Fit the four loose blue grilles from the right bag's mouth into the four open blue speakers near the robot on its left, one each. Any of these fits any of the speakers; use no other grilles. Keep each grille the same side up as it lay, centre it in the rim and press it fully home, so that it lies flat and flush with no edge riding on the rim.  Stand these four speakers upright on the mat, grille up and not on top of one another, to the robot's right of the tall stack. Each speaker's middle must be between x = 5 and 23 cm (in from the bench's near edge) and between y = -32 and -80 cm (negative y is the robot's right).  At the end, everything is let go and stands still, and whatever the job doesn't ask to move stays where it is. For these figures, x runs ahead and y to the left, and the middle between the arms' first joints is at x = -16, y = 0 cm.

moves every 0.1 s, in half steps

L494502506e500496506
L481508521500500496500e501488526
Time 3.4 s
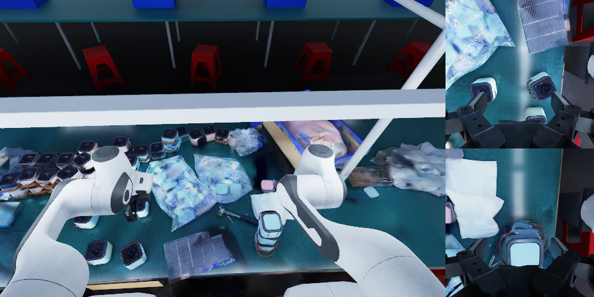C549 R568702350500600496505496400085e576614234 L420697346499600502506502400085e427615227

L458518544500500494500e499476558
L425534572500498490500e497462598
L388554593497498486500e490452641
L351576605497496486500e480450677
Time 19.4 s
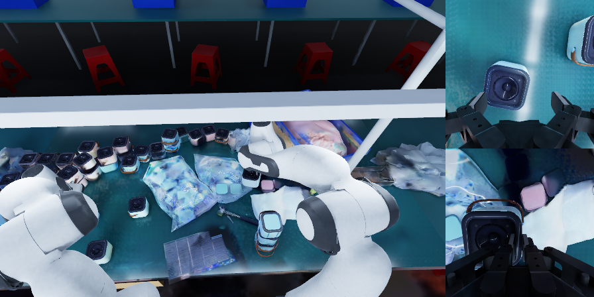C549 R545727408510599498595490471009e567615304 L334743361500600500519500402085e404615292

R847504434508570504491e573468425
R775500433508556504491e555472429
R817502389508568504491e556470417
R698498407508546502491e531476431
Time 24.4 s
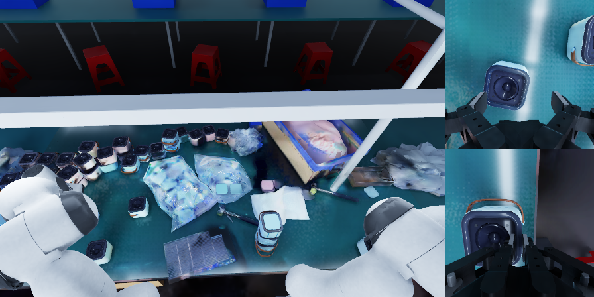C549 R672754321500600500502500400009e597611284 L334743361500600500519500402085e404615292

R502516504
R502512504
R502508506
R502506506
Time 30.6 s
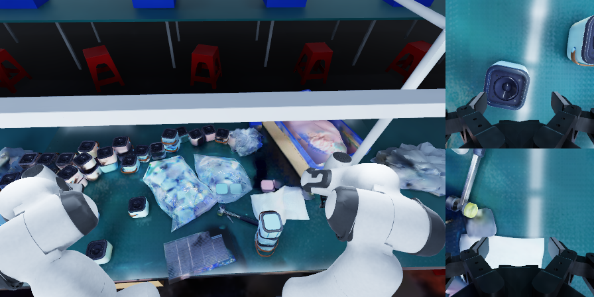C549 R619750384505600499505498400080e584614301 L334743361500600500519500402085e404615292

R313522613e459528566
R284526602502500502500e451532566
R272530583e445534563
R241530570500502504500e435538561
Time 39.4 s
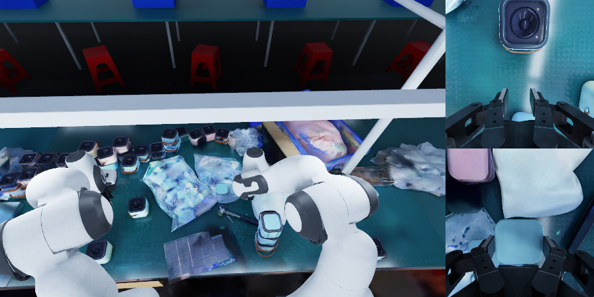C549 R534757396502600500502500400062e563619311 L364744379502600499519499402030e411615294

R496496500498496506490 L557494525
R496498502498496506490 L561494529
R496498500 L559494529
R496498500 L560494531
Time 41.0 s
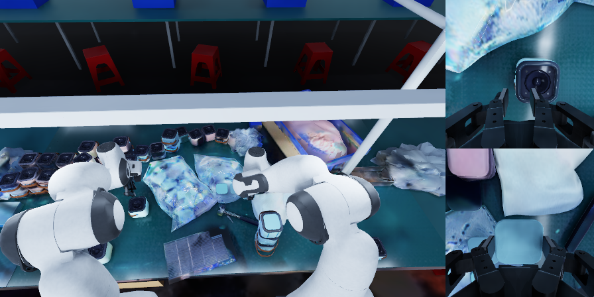C549 R533756396500600500504500400062e563619311 L390743390502600500519500402030e417615296

L496504510
L494504510
L494504510
L494504510
L496504508
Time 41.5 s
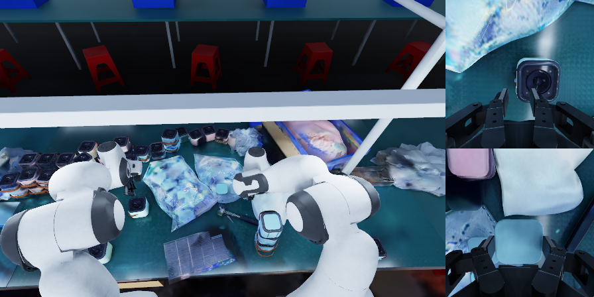C549 R533756396500600500504500400062e563619311 L389743391501600500519500402030e417615296

L498504506
L498504504
L496502502
L496500500
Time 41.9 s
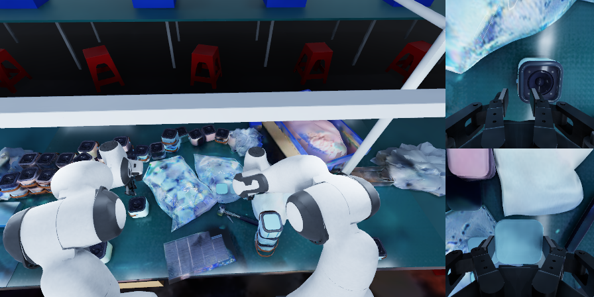C549 R533756396500600500504500400062e563619311 L389744392500600500519500402030e417615298

hold
hold
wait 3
R510500504e502500500
R536500508e508498500
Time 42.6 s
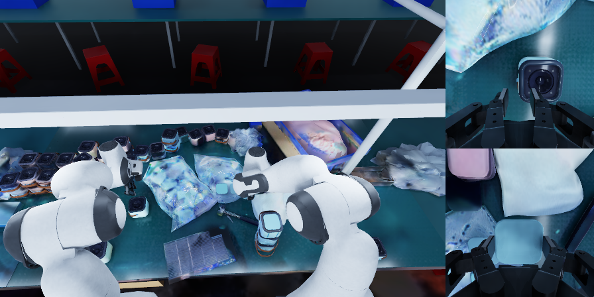C549 R534756396500600500504500400062e564619311 L389744392500600500519500402030e417615298

R577498514e520496499
R627496518500498498490e534494496
R675492516e550490492
R716490504e559486485
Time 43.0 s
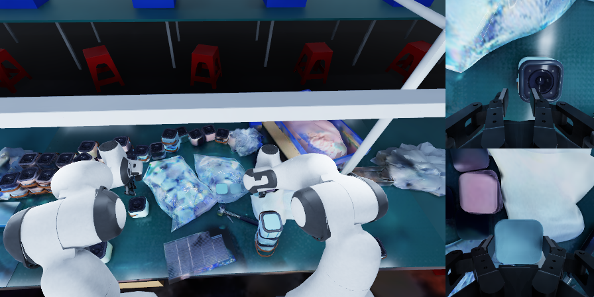C549 R552756400501600500504500400062e568619311 L389744392500600500519500402030e417615298

R746488487500498498490e567484477
R765486464e571482469
R771484439e570480461
R772484413500498500490e570480453
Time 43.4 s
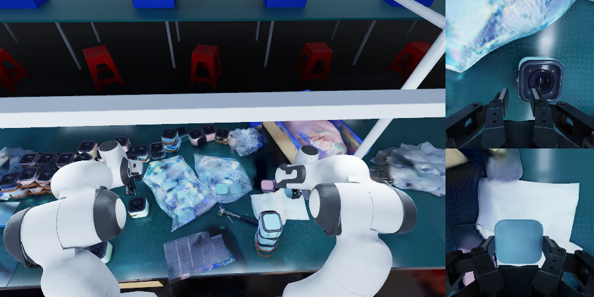C549 R589755397502600499504499400062e578617309 L389744392500600500519500402030e417615298

R767484386e566480447
R754484362e561480441
R733484343e553482437
R706486330e545482434
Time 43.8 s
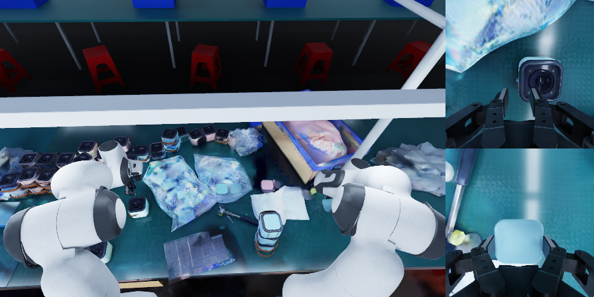C549 R638753375502600498504498400062e589615300 L389744392500600500519500402030e417615298

R678486324500498502490e537484434
R648488325e529484437
R618488334502498502490e519486441
R591490350e512488447
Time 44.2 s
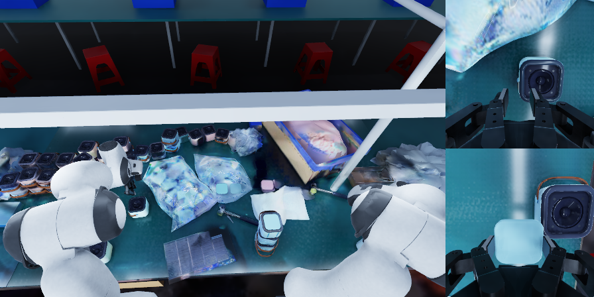C549 R664751347501600498503498400062e595613292 L389743392500600500519500402030e417615298

R566492373504498502490e506490454
R542494404e502492464
R521494439e499494474
R507496474e497496486
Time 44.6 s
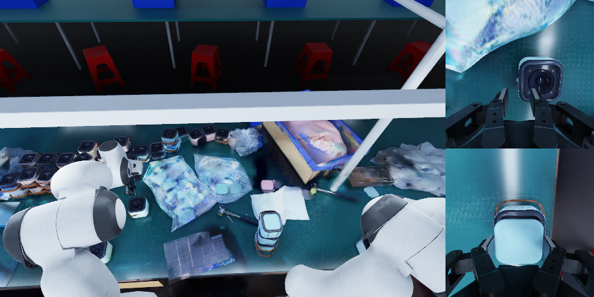C549 R672751331500600499503499400062e596612286 L389743392500600500519500402030e417615298

R496496496
R492498504
R492498504
R492498504
R494498504
R494498504
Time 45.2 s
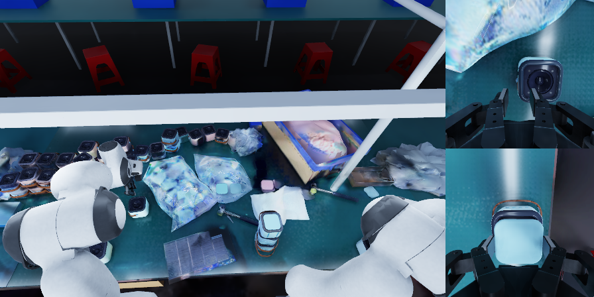C549 R672750330500600499503499400062e596611286 L389743392500600500519500402030e417615297

R494498504
R496498504
hold
hold
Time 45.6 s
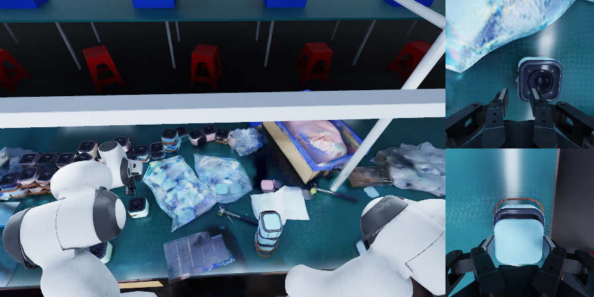C549 R671750331500600500504500400062e596611285 L389743392500600500519500402030e417615298

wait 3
R502512500 L500524500
R502518500500498500490 L500542498
R502520500 L500548498
R504524500 L500554502
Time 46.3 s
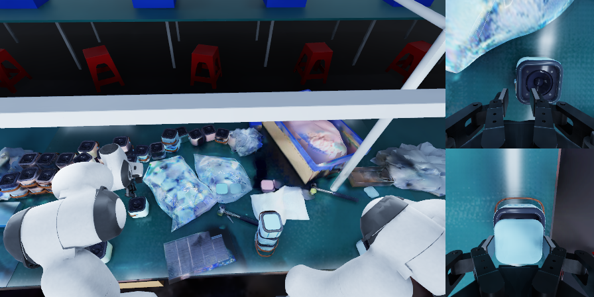C549 R671751331500600501505501400062e596611285 L389746390499600500519500402030e417616298

R504526500 L500554506
R506528500 L500550510
R508530500 L500544510
R510530502496498500490 L501540512
